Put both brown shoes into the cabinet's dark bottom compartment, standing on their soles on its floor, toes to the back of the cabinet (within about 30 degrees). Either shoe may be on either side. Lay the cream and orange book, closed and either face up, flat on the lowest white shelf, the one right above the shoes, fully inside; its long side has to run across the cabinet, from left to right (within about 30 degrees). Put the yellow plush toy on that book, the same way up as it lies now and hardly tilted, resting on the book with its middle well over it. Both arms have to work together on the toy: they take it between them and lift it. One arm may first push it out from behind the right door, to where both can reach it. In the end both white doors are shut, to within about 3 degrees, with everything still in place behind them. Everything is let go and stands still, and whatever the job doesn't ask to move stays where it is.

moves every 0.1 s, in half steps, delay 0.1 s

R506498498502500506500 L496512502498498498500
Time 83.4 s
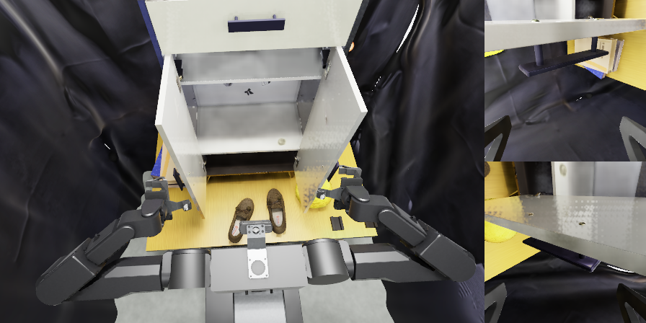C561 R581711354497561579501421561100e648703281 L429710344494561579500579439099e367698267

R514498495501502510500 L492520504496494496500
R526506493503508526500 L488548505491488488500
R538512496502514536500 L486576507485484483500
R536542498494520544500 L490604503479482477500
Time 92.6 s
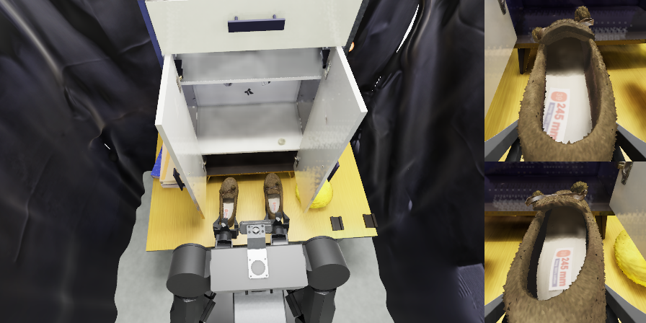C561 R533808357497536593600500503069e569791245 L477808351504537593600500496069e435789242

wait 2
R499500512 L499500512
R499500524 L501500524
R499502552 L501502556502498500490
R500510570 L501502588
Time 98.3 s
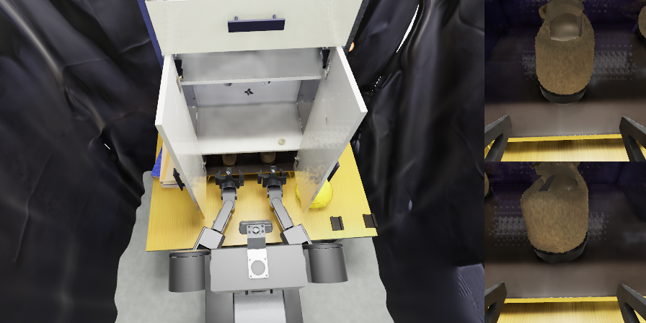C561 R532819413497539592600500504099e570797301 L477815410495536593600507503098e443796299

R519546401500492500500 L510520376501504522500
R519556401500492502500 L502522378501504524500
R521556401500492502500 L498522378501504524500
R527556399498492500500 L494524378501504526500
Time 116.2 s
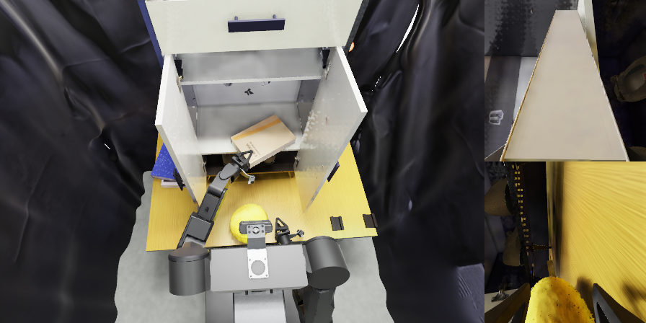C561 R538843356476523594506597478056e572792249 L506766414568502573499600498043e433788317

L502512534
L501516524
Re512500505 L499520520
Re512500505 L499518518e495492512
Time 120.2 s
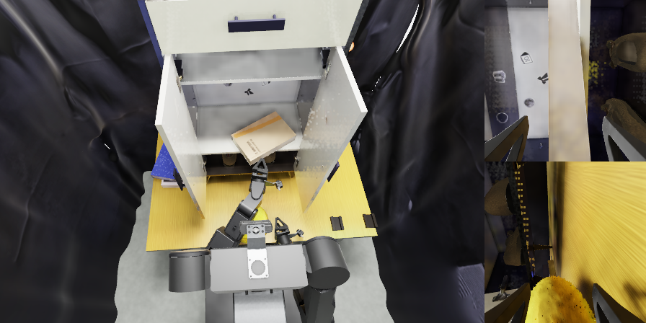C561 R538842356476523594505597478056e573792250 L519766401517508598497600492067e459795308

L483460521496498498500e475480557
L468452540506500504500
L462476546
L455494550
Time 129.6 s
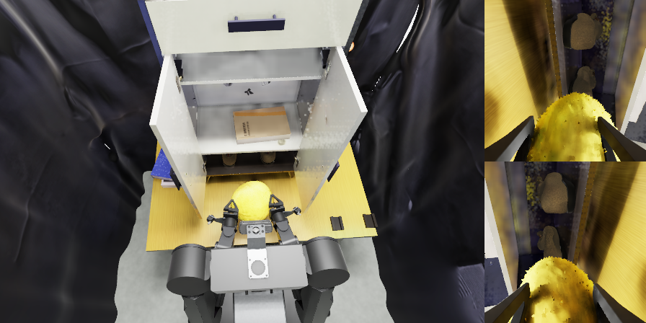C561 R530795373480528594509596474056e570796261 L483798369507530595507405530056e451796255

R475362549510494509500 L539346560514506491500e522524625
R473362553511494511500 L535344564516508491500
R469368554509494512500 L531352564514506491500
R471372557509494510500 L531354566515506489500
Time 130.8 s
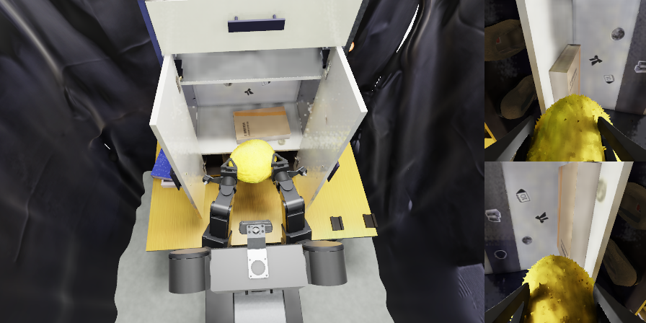C561 R529749397480523595507597478057e560794316 L483753394506527596505404526057e460795309

R472496499500492506500 L532472500506510492500
R472494499500492506500 L532472500506508492500
R472494497500492504500 L532472500506508492500
R472494497500492504500 L532472500506510492500
R470496498500492504500 L532474500504510494500
R470496498500492504500 L532474500504510494500
R470496496500492504500 L532470500506508492500
R470496496500492506500 L532472500506508492500
R470496496500492506500 L532472500506510492500
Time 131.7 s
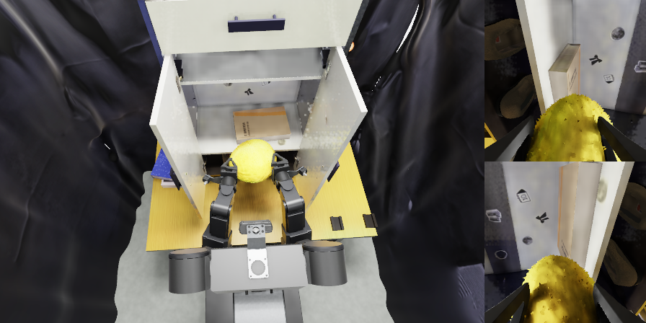C561 R530749397480523595507597478057e560793318 L483753394506526596505404526057e460794311

R470496496500492504500 L532474500506510494500
R470498496500492504500 L530474500506510494500
R472494507500492504500 L532470508506508494500
R473492517500490504500 L533468516506508494500
R476480539500490506500 L536460540506508494500
R479478559498490504500 L539458558504506494500
R480478579498490504500 L540456578502506494500
R481480589498488502500 L542458586502506494500
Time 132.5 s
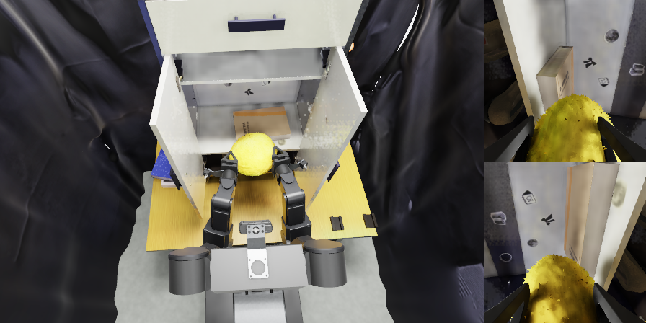C561 R530744407478521595506598480057e561790326 L483748404504525597504403525057e461791318

R479492595496488502500 L537468594502506494500e502458574
R477498597496490502500 L535476594500508494500e492458570
R465512598494490502500 L523484597500506500500
R461516598494490502500 L521488599500506498500
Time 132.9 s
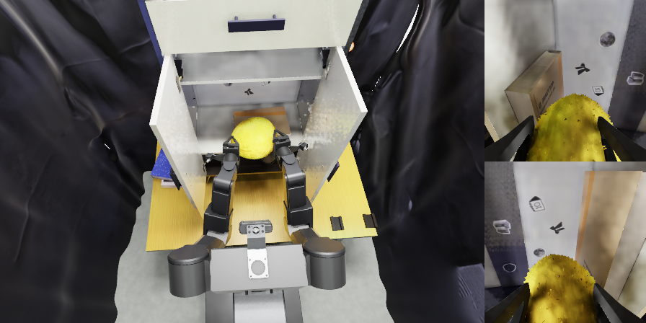C561 R530740426476519595506598482057e563783337 L484745422503524597502403524057e460784330

R463518596492490502500 L521492597500506498500
R465520594492490502500e503456552 L521492595500506498500
R466520584494492504500e504460544 L524494585500508498500e479454553
R468526572494494500500 L526500573498508498500e478456547
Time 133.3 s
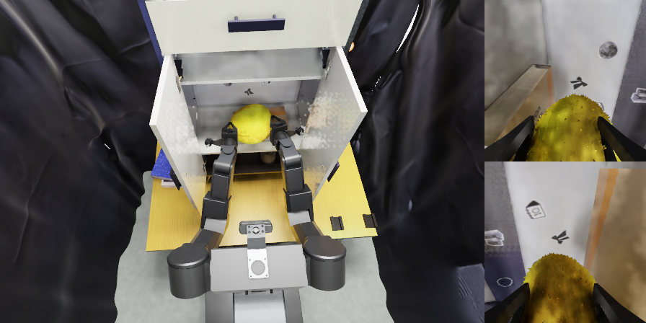C561 R529741445475520595506598481057e564776345 L483747440504524597500403524057e457778338

R463536550494492500500 L519506553
R468538536494492500500 L526510537
R473534519496492502500 L529506522502506498500
R473524511496494502500 L527496513504506498500
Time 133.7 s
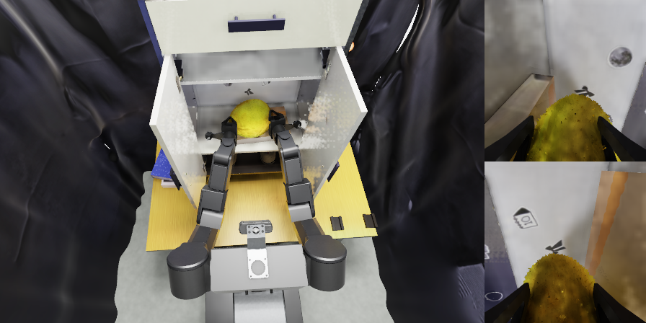C561 R528746453474520594506598481057e565773348 L482751448503524597501403524057e453774342

R480522505496496500500 L522494507502504500500e485488511
R486518503496498500500 L514494503e483488511
R498516502496504500500 L502488500500500502500
R510514505496508500500 L490488497500492498500
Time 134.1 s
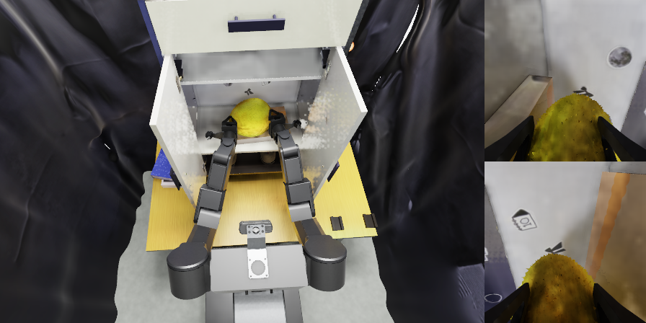C561 R528746454475520595506598481057e565773348 L482751448503524597501403524057e451774342

R514510503496508502500 L486486497502490498500
R516508503496508502500 L486482497502492498500e490494505
R512506501498508502500e504502498 L490486495502494498500e486494503
R504504496e502502496 L492480496
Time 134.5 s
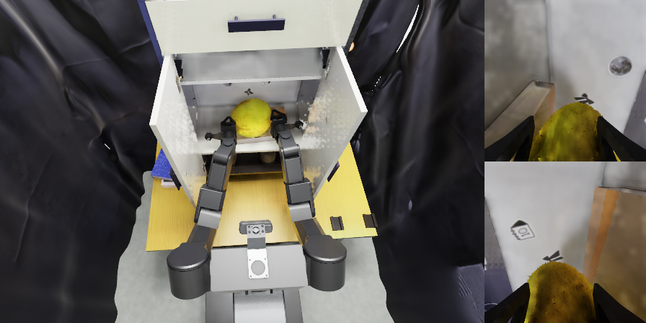C561 R532747454481522596505598479057e565773348 L480751448498525597499403525057e451774342

R499506484498504502500 L495480488504496500500
R505506474498508500500 L503480476504496498500
R500504454500508500500 L510484458504496498500
R495498442502510502500 L509488446504496498500
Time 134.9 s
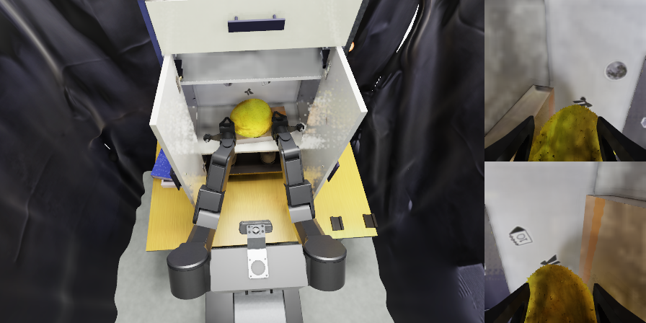C561 R534749450486524596505597477057e564776345 L477751444493525597500403525057e450776340

R492496425502508504500 L518484431e504528468
R492494415502504504500e488538453 L518478421506502496500e500530464
R499494408504504504500e497540446 L518478413506504498500
R497494402 L507480406506502498500
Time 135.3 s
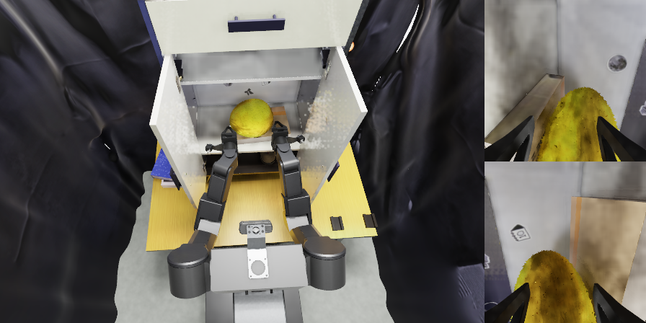C561 R534749435492524597503597476057e562783337 L480752430492526596500403526057e451782333

R493494410 L508480414506504496500
R492492419504500502500 L510478424508504496500
R489492443 L511476448506504496500
R486494461 L510482462504504496500
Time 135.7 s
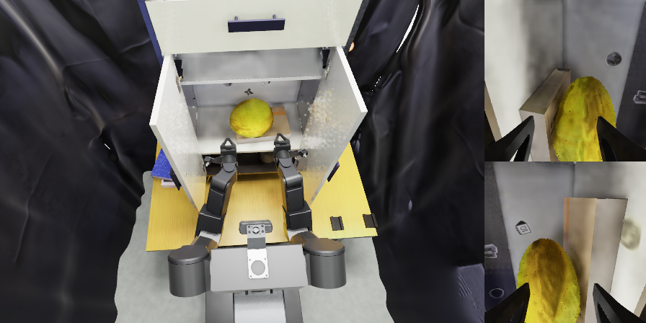C561 R535749420493523597503597477057e562788329 L480752416493525597500403525057e451787326

R489498481 L507482482504502496500e494502498
R490498491 L505486490e492500500
R490502497 L502488498
R490502497 L498486500
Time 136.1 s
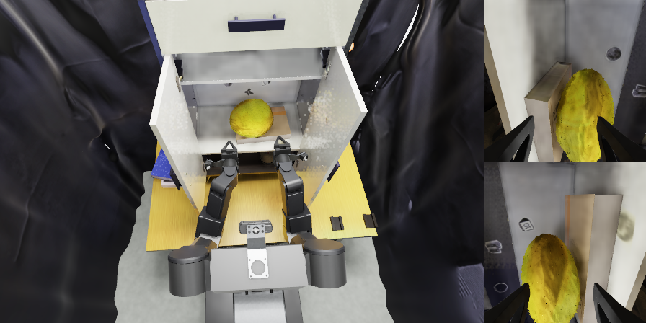C561 R535749418493522597502597478057e562789327 L481751414495525597499403525057e451788324

R490502497 L498486498
R490502497 L498486498
R492502498 L498488500
R496502498 L498492500
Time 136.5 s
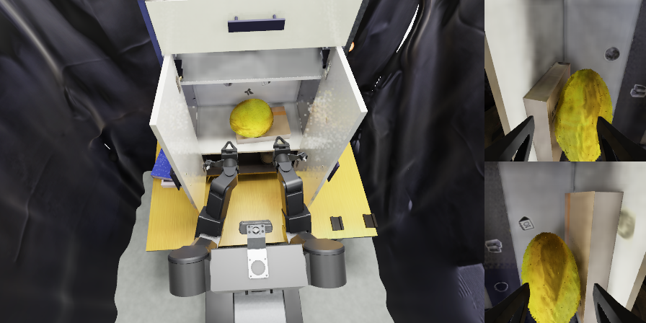C561 R534749418492522597502597478057e561789327 L481751413495525597499403525057e451788324

R496502498 L500496500
L500496500
hold
hold
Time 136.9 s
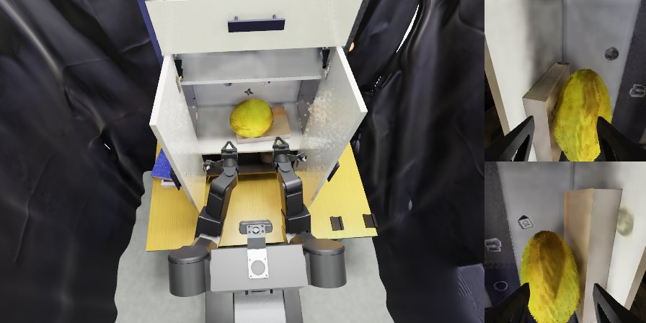C561 R534749417492522597502597478057e561789326 L481751413495524597499403524057e450788324

hold
R497506490 L501506490
R491510480 L503512478502502500500
R482524451502498500500 L507528450
R478532431 L508552426500504500500
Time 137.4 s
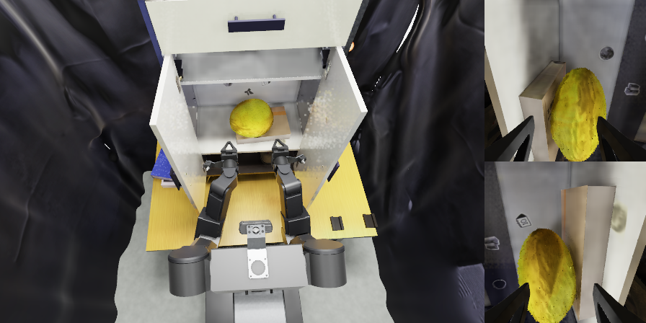C561 R532751413492522597502598478057e560792320 L481751410496522597499402522057e449790319

R479546407502496500500 L509562402500506498500
R477544397504494502500 L510560390502508500500
R492546389504494502500 L506558386502508500500
R504548388502492500500e559516365 L504560384500508500500
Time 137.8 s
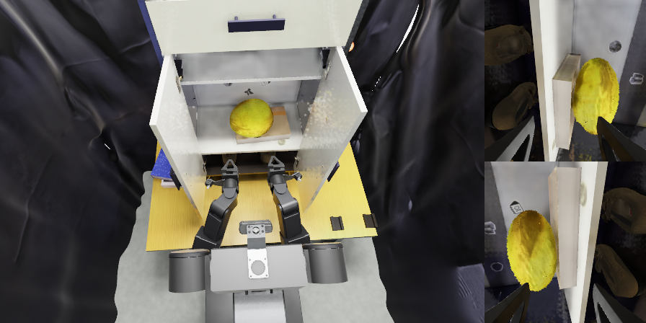C561 R527760393487520597499598480057e563798299 L482762390499520598498402520057e443796299

R526550391502492498500e581502360 L494558386500508500500
R533548394502492498500 L488560387498510500500
R547554398498492498500 L471562392498510502500
R555552403498488496500 L461560396498512502500
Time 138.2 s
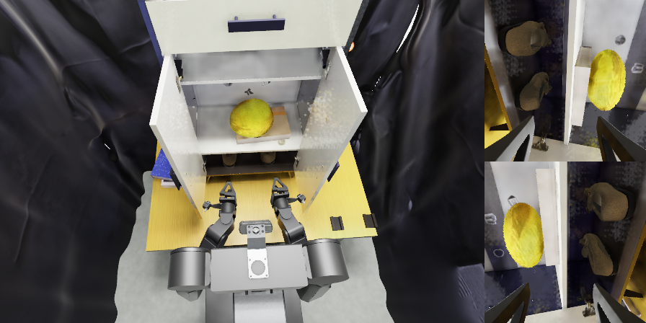C561 R531770372481518597499598482057e576796270 L479772369505517598498401517057e428794272

R580550416500490494500 L443562405496514502500
R592552425498490494500 L428562412496514504500
R605556439496490492500 L410562427496512506500e398396389
R613560450494488492500 L403568435494512506500e409388407
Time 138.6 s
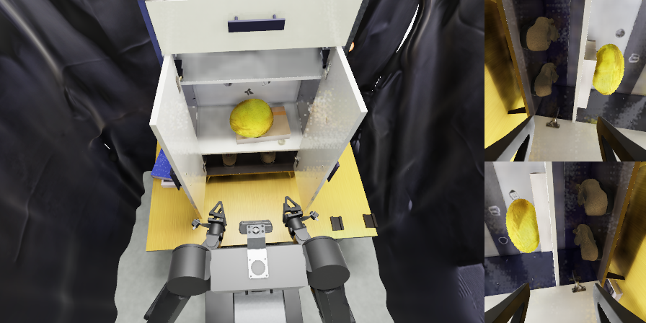C561 R546775356472513595498599486057e595781245 L468779351518514597498401514057e408778249

R624566464495488490500 L391572448492510508500
R627566474495488490500 L386572456491514510500
R632566497495488488500 L381566482493516510500
R632564513495488490500 L382568500491516510500
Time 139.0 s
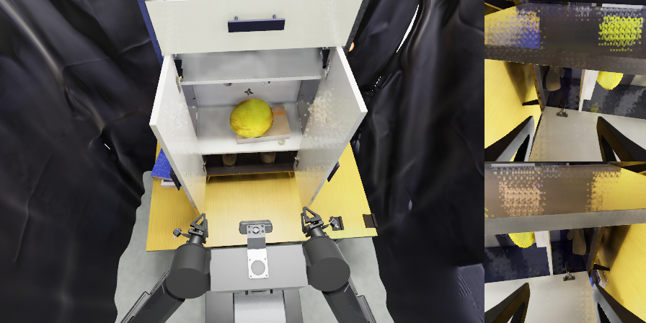C561 R566784349460514591502599486057e609766236 L449788343530514594499401515057e392759240

R616560546495486490500e544492544 L394558537493516512500e463466528
R601556569495486490500e533520568 L407556559491518512500e478496541
R571536602500488492500 L435534591498514508500
R547532609498486492500 L460522608500514508500
